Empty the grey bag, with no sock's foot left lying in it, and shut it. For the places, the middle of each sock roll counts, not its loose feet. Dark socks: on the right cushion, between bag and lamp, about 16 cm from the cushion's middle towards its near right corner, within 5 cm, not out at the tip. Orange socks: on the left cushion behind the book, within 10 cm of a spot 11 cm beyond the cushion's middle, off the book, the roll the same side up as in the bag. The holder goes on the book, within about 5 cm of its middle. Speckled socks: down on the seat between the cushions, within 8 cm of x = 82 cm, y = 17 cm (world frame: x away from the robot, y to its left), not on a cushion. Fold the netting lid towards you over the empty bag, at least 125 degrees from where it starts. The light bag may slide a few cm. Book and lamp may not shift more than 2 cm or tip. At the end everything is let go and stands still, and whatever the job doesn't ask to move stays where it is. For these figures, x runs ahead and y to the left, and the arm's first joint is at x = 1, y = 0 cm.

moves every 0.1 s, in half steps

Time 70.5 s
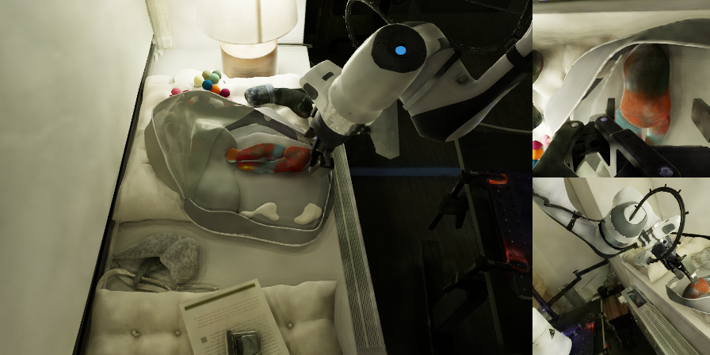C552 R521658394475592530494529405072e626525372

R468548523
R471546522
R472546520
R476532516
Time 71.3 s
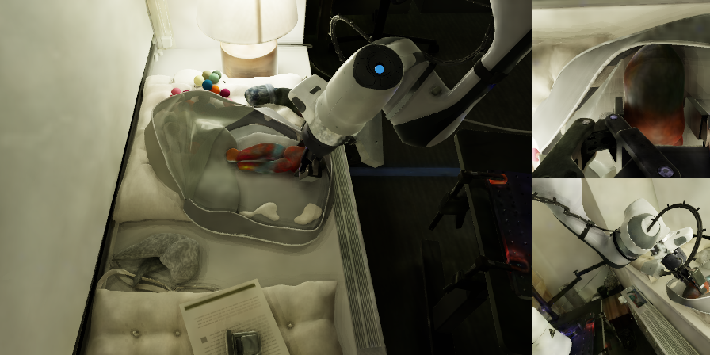C552 R517667397475592529494529404055e618531376

R491496504503500502460
R494498503502500501460
R495498501502500501460
R497498501500500500460
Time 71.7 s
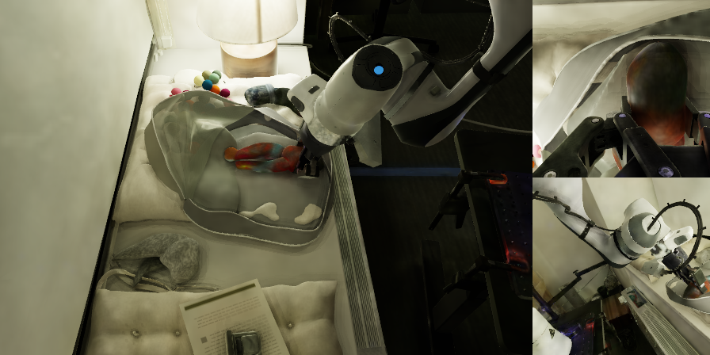C552 R517666398475592530494530405047e617531375

R497500501500500500460
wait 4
R496472495
R493444491
R488400486
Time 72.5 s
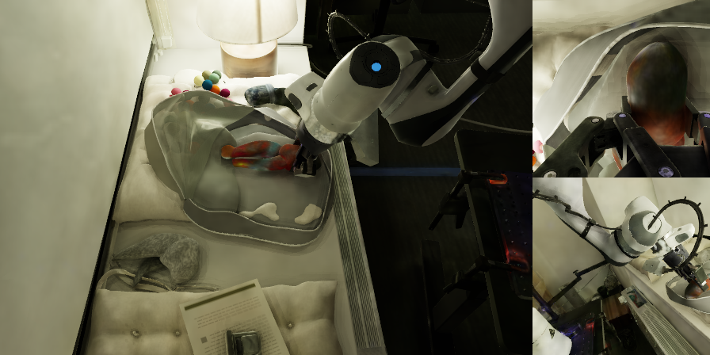C552 R514664397474592530493529405047e618530374

R487364483
R495358485
R504366489503496495490
R515410495503496495490
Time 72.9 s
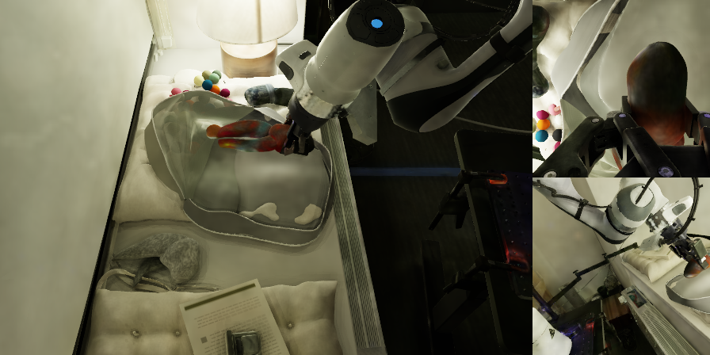C552 R509645394472591530492529405047e625526371

R522452502502498492490
R525482505502498492490
R526498504501498491490
R524500503501498491490
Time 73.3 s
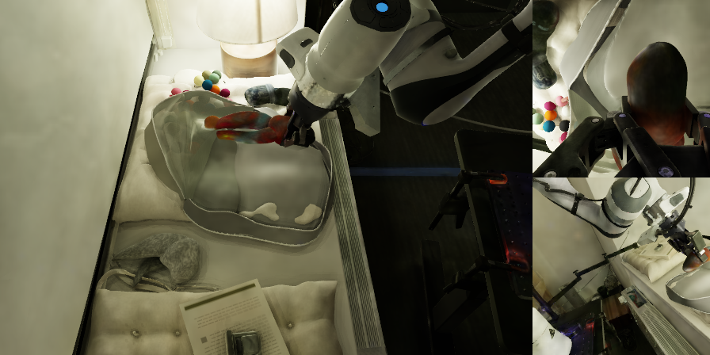C552 R510642394472591531492530405047e628524370

R524500503501498491490
R520498502500498493490
R516494500
R512492500
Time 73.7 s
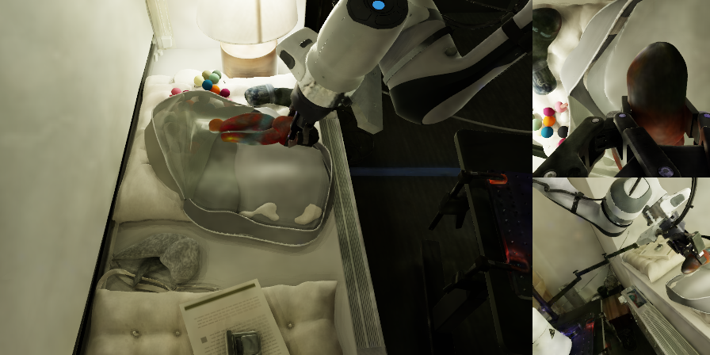C552 R511642395475592530494530405047e629524370

R507494500
R505496499
hold
hold
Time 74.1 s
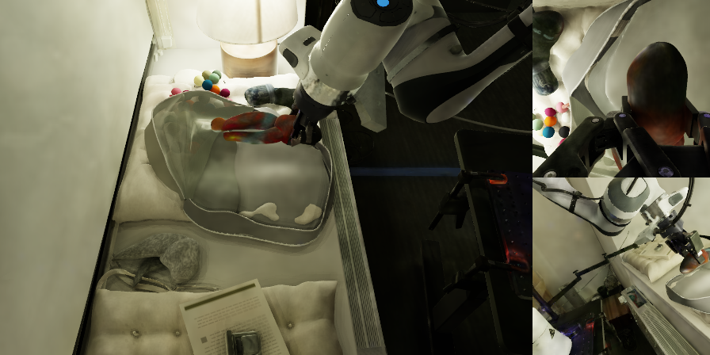C552 R513641395475592530494530405047e630523370

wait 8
R484496479501490503490
R470494457501480503490
R456488432501470503490
R445486416501462505490
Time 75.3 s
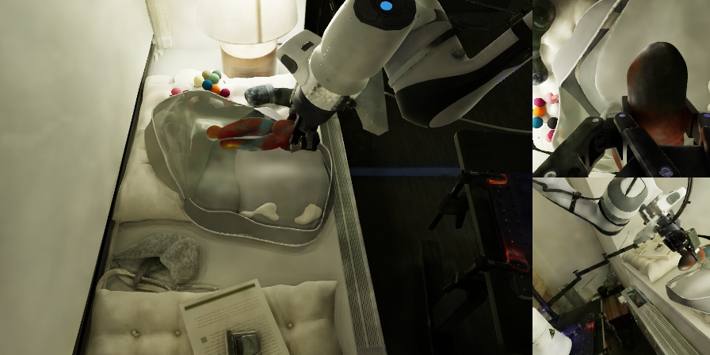C552 R510640389472592529502530405047e630523369

R440486416501462505490
R439488415500462504490
R434492415500460504490
R434496419500462504490
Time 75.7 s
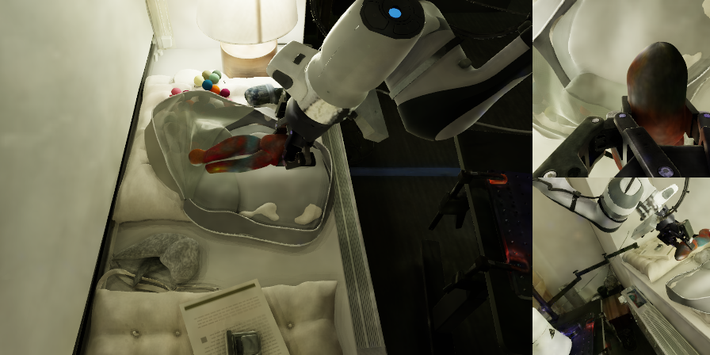C552 R505637377466591524519532407047e629524368

R431500415500462504490
R428502413500460504490
R430502414500462504490
R428504413500460504490
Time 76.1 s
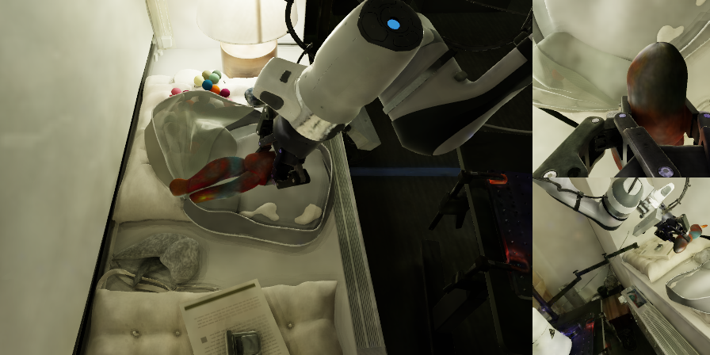C552 R498636365461590518535533412047e626525367

R427506411500460504490
R430508414498462503490
R429508412498462503490
R426510410497460505490
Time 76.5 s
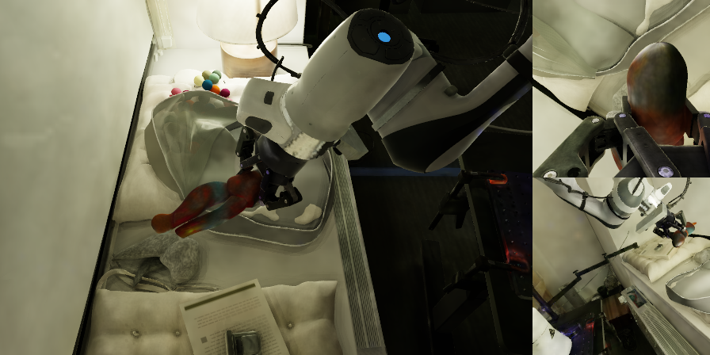C552 R491636354458590511551534421047e621528367

R426510412499462506490
R426512410499460506490
R425512407499460506490
R427512411497462505490
